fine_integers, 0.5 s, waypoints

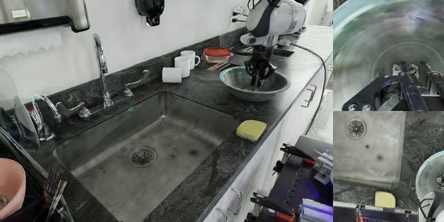R 374 -318 186, 0 0 -100, -97 26 0, 21. Camera 193 590 572, 50 -69 -52, -82 -57 -3
37358,-31754,18573,19103,-24936,50,2061

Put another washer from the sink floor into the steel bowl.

37458,-31583,18665,19123,-24937,75,0
